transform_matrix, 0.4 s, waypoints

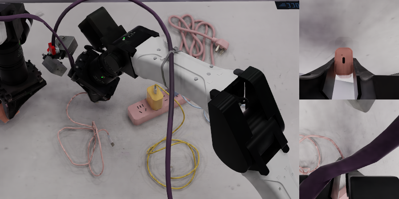R 411 106 56, 20 56 -81, 94 -34 0, 6. L 388 302 47, -8 8 -99, -76 -65 1, 27. Camera -85 9 760, 56 -4 -83, -5 -100 1
right matrix: 0.274 0.941 0.199 0.411 0.758 -0.339 0.557 0.106 0.591 -0.002 -0.806 0.056; gripper: 0.006
left matrix: 0.640 -0.764 -0.078 0.388 -0.760 -0.645 0.078 0.302 -0.110 0.010 -0.994 0.047; gripper: 0.027

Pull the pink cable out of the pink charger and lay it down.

right matrix: 0.289 0.940 0.183 0.406 0.781 -0.342 0.523 0.101 0.554 -0.008 -0.833 0.028; gripper: 0.000
left matrix: 0.627 -0.765 -0.145 0.381 -0.749 -0.644 0.155 0.307 -0.212 0.011 -0.977 0.034; gripper: 0.000
